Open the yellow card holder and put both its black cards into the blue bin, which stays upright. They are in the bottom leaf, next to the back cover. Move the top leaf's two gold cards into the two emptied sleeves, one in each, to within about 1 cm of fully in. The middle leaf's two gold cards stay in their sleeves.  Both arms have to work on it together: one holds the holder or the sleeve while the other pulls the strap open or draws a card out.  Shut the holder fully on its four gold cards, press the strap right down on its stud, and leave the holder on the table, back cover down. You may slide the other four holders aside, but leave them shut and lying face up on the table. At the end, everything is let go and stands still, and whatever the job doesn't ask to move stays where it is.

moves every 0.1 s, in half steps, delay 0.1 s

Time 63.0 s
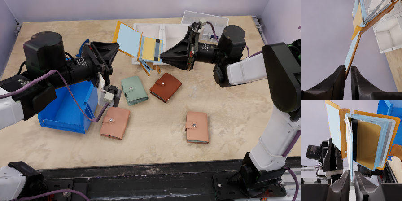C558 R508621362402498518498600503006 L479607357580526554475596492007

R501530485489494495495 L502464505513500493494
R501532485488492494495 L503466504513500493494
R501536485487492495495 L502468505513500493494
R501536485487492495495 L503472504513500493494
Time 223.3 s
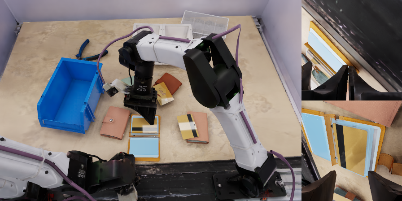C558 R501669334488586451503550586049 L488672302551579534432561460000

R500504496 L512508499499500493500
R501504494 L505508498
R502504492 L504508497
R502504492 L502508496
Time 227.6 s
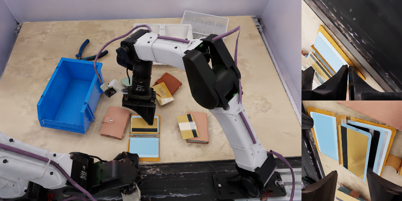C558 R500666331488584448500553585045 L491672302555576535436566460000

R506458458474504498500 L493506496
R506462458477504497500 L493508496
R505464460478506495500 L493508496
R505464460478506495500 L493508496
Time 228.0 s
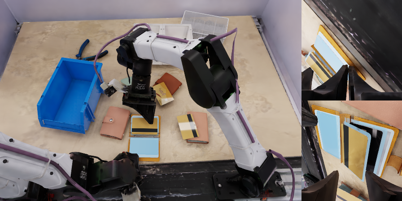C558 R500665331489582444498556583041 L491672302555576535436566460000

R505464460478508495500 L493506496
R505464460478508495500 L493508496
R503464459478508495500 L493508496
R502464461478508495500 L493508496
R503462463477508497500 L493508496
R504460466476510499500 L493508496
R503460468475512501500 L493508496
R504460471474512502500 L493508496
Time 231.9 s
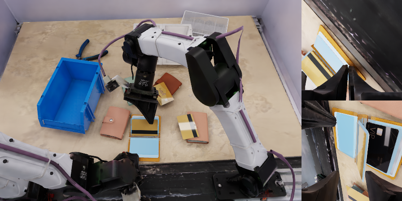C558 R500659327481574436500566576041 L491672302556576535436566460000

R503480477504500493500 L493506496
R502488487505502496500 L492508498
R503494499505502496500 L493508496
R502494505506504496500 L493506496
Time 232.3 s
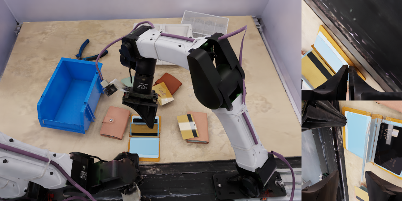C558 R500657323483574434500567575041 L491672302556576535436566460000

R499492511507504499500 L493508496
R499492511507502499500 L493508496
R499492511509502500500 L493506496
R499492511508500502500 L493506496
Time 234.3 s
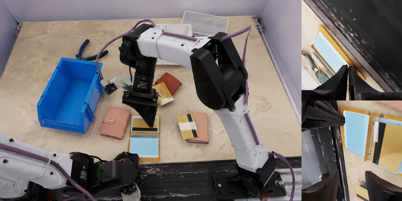C558 R500656324483576437502564577041 L491672302556576535436566460000

L492508498
L492506498
L493506496
L493506496
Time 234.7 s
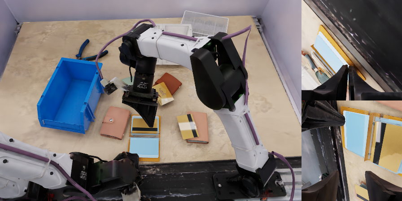C558 R500656324483576437502564577041 L491672302556576535436566460000

L493506496
L492508498
L492506498
L492506498
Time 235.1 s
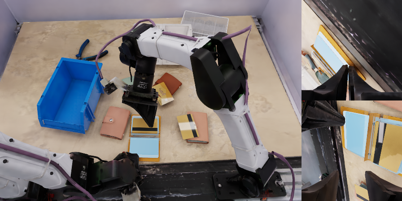C558 R500656324483576437502564577041 L491672302556576535436566460000

L492508498
L492506498
L493506496
L493506496
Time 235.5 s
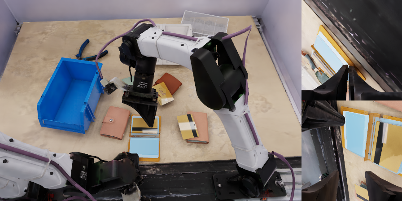C558 R500656324483576437502564577041 L491672302556576535436566460000

L492506498
L492506498
L492506498
L493506496
R501508512520498497513 L493506496
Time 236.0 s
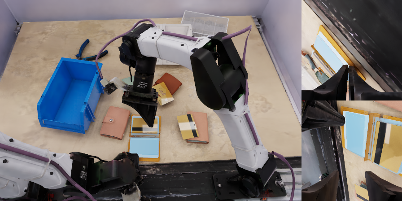C558 R500656324483576437502564577041 L491672302556576535436566460000

R501516525539496493513 L492506498
R501530532556496492522 L492506498
R501534530565496495513 L492506498
R498544526568498499519 L492506498
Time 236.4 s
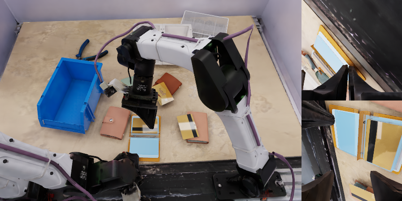C558 R501659325486582444503557582057 L491672302556576535436566460000

R493556528568500503511 L493506496
R489558530558504505512 L492508498
R484552530548504507505 L492506498
R481538533536504509500 L492506498
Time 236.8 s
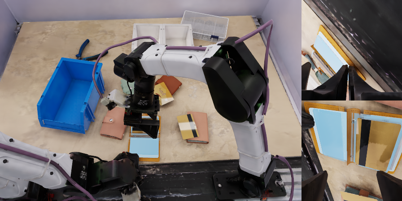C558 R503667324491594468501533595078 L491672302556576535436566460000

R483526529527504509500 L492506498
R484516523520504508500 L493506496
R487518520517502506500 L492508498
R488518519515500506500 L492508498
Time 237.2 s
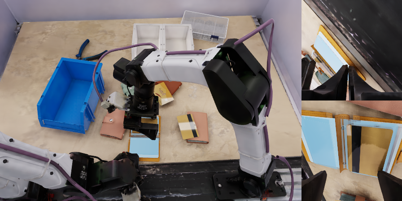C558 R502670326490596474503526597079 L491672302556576535436566460000

R489518517514500507500 L492506498
R489516517512500506500 L493506496
R491516518512500506500 L493506496
R489516517512500506500 L493506496
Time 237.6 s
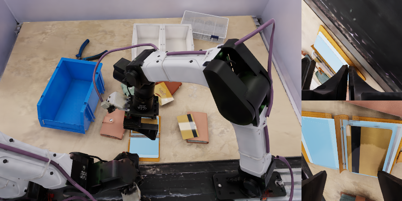C558 R502670326489596475503525597079 L491672302556576535436566460000

R489516517512500506500 L492506498
R489516517512500506500 L492508498
R489516517512498504500 L492506498
R489516517512498504500 L493506496
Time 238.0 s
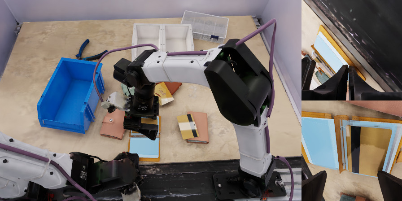C558 R502670326489596476503524597079 L491672302556576535436566460000

R489516517511498505500 L493506496
R489516517511500505500 L492506498
R489514517509500505500 L492506498
R489514517509500505500 L493508496
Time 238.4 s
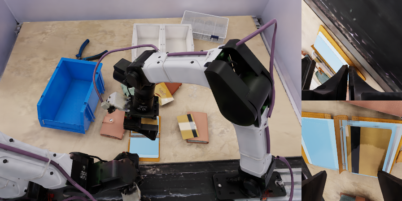C558 R502670326489597477503523597079 L491672302556576535436566460000

R489514517509500505500 L493506496
R489510517509500505500 L492506498
R486508518509498505500 L492506498
R486506518509498505500 L492508498
R485504520509498505500 L492506498
R485506520509498505500 L492506498
R485508520509498505500 L492506498
R485508520508498506500 L492506498
R485508520508498506500 L492506498
R485508520508498506500 L493506496
R485508520509498505500 L493506496
R485508520509498505500 L492506498
R487508520509498505500 L492506498
R485508520509498505500 L492508498
R485508520509498505500 L492508498
R485502520509498505500 L493506496
R485494521508498506500 L492506498
R485490521508498506500 L492506498
R485486521508498506500 L492508498
R485488520506498505500 L493506496
R487488516506498505500 L492508498
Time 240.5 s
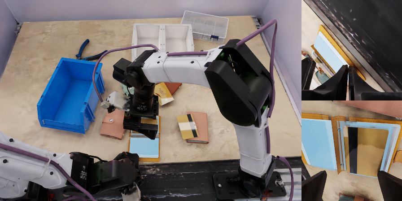C558 R502670327488597479503522598079 L491672302556576535436566460000

R488488514504498505500 L493506496
R491490513 L492506498
R491490513 L492506498
R492490512 L492506498
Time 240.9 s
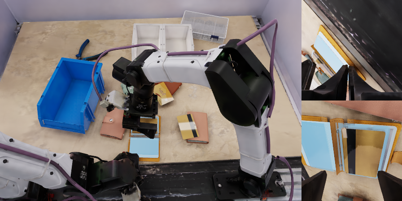C558 R501670327488597480503521598079 L491672302556576535436566460000

R493492510 L492506498
R497496505 L492508498
L492506498
L493506496
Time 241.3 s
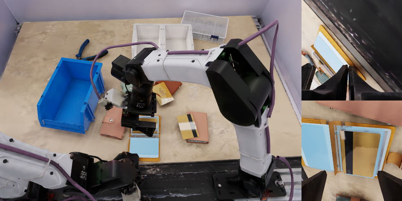C558 R500669329486597481502520598079 L491672302556576535436566460000

L493506496
L493506496
R503498508485502499487 L492506498
R503498517470502501487 L492506498
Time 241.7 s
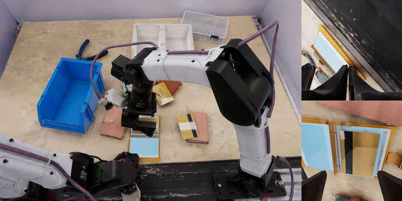C558 R500669329486597481501519598079 L491672302556576535436566460000

R504500522456502502477 L492506498
R512510511446500499486 L493506496
R514510485452498498490 L492506498
R512504472455496500492 L492506498
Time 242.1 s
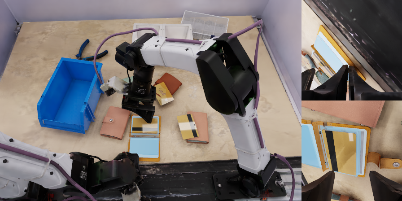C558 R499668337484594472504529596054 L491672302556576535436566460000

R509498469459496501492 L492506498
R503498472468496501495 L492508498
R503506472475498501500 L492506498
R508508471480500499500 L492506498
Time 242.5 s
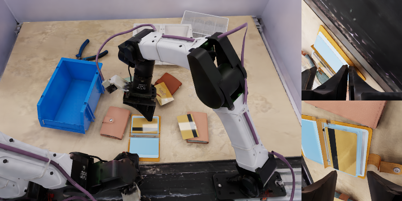C558 R499669337484589457502543590046 L491672302556576535436566460000

R505508469485500499500 L492506498
R503508468485500499500 L493506496
R504508466486500497500 L493506496
R504508462486502497500 L492506498
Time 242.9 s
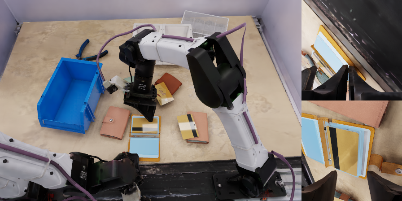C558 R500669336484588456501545589046 L491672302556576535436566460000

R507508461486502497500 L492506498
R506508462487502498500 L492506498
R500504469489502499500 L492506498
R497500471490502502500 L492508498
R496498473490502502500 L492506498
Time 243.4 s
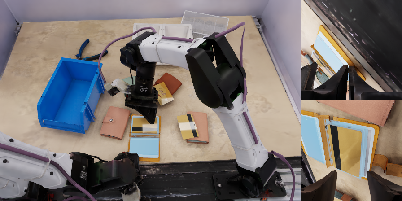C558 R501670335485588454502547588046 L491672302556576535436566460000

R496498473490502502500 L492506498
R497498476493502501500 L492506498
R497496485 L493506496
R497496487 L492506498
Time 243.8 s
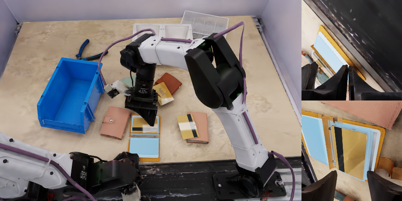C558 R501670333485586452502549587046 L491672302556576535436566460000

R497496489 L492506498
R498496490 L492506498
R498496490 L492506498
R500496491 L493506496
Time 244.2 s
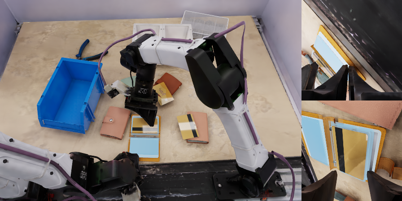C558 R501670333485586452502549587046 L491672302556576535436566460000

R500496491 L493506496
R499498493 L492506498
L492506498
L493506496
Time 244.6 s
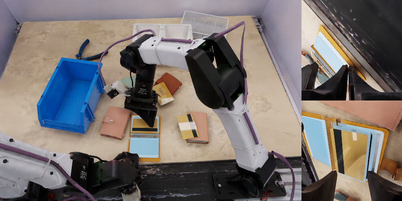C558 R500670332484586451502550587047 L491672302556576535436566460000

R501492498496500500500 L492506498
R501486498493500501500 L492506498
R502480496490500502495 L492506498
R500474496487500503495 L492506498
R502472492486500502500 L492506498
R501470489481500502500 L492506498
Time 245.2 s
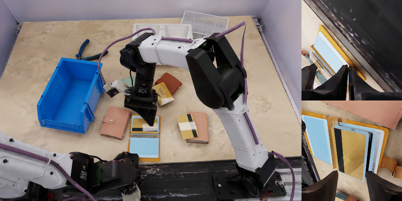C558 R500669332484586451502550587043 L491672302556576535436566460000

R502472487479500501500 L492506498
R503474486478500500500 L492506498
R504484488479500498500 L492506498
R506492492479498498500 L492506498
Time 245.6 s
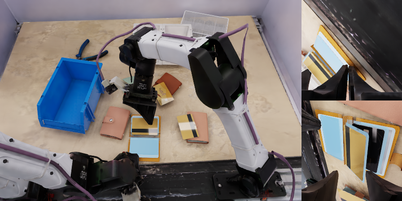C558 R499663330483582446502555583042 L491672302556576535436566460000

R507498495479498496500 L492506498
R509502496481496497500 L493506496
R510504498486498497500 L492506498
R511506501490498497500 L492506498
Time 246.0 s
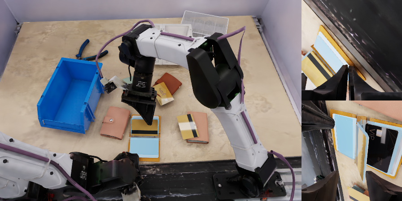C558 R499659327482578440502562579042 L491672302556576535436566460000

R510510503494498499500 L492506498
R511510505 L493506496
R511512505 L492506498
R512512504 L492506498
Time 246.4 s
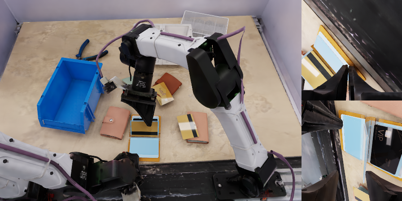C558 R499657325481574436503566575042 L491672302556576535436566460000

R513510502504496497500 L492506498
R513510500505496498500 L492506498
R512510499508494497500 L492506498
R507506504513494500500 L493506496
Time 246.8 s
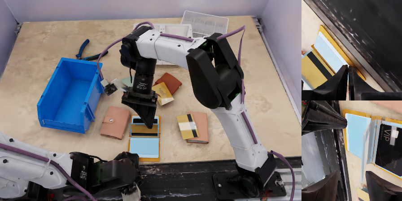C558 R500658322482572433504569573042 L491672302556576535436566460000

R503500508519496503500 L492508498
R503496511521498502500 L492506498
R502498514521498502500 L492506498
R502504521520498501500 L493506496
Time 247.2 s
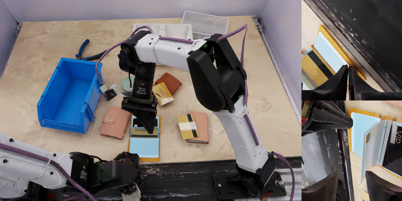C558 R500657318484573433503568573042 L491672302556576535436566460000

R504510527518498500500 L492506498
R507512530516498499500 L492506498
R509510531516498499500 L492506498
R509508531516498499500 L492506498
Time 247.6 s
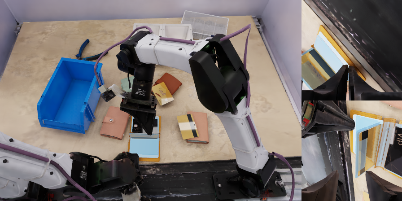C558 R499657317483574434503567574042 L491672302556576535436566460000

R510508530516498499500 L492506498
R509508527514498498500 L492506498
R509504522512498499500 L492506498
R506502514507498499500 L492506498
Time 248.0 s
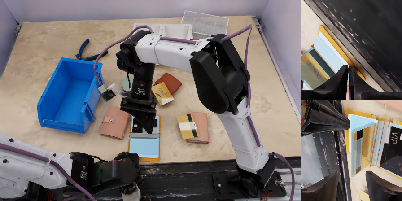C558 R499657319484576438502563577042 L491672302556576535436566460000

R503502511 L492506498
R501500507 L492506498
L492506498
L492506498
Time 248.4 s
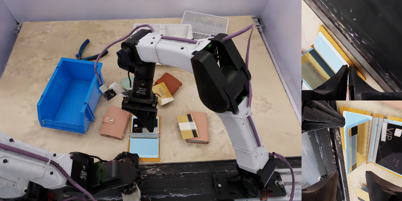C558 R500658321485578440502561579042 L491672302556576535436566460000

L492506498
L492506498
L492506498
R498496479502500501500 L492506498
R498494456505498498500 L492506498
R499500436510498498500 L492506498
R497506427513498496500 L492506498
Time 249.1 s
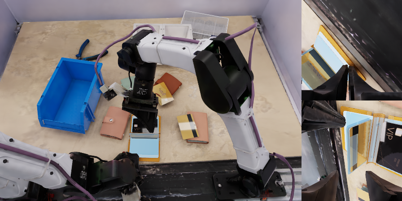C558 R500657319484579441502560580042 L491672302556576535436566460000

R495520430513498496500 L492506498
R493536443514502494500 L492506498
R497522485514504494508 L492506498
R498500521516504495508 L492506498
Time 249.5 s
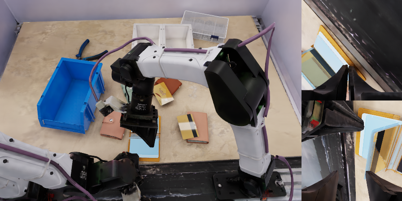C558 R500658309487583445499555583043 L491672302556576535436566460000

R499500560526504498521 L492506498
R498508578532504499516 L492506498
R505522574531504496511 L492506498
R505528565529502497516 L492506498
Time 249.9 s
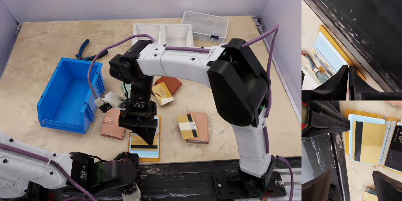C558 R500658315487588454501546589064 L491672302556576535436566460000

R499528558527500500516 L492506498
R496528552522500500511 L492506498
R495526545520500501500 L492506498
R497526537516500499500 L492506498
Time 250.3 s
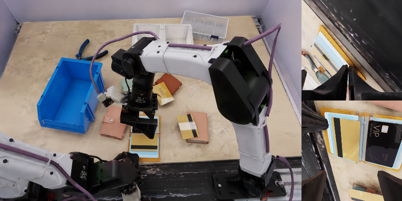C558 R500660322487593465502536593079 L491672302556576535436566460000

R498524530513498500500 L492506498
R499526529512498499500 L492506498
R500526527512498499500 L492506498
R501526525510498498500 L492506498
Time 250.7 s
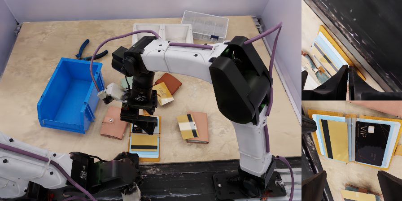C558 R500661326486594470502530595079 L491672302556576535436566460000

R501526521508498497500 L492508498
R503524513506498496500 L492506498
R503524508 L492506498
R502522505 L492506498
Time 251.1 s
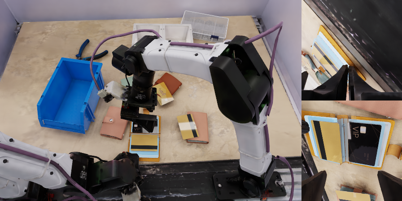C558 R500662329485595474502527596079 L491672302556576535436566460000

R503522504 L492506498
R504522502 L492508498
R504520500 L492506498
R505520498 L492506498
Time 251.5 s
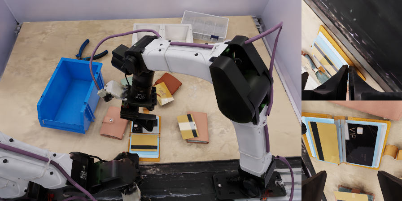C558 R499662330485596476502525597079 L491672302556576535436566460000

R506518496 L492506498
R505514496 L492506498
R502506496 L492506498
L492506498
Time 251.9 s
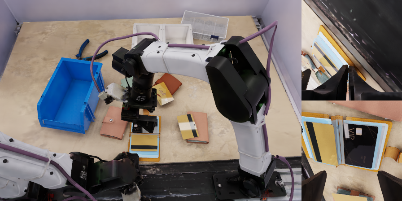C558 R500665330487596475502526597079 L491672302556576535436566460000

L492506498
L492506498
R500506509486502502484 L492506498
R500514518471502503484 L492508498
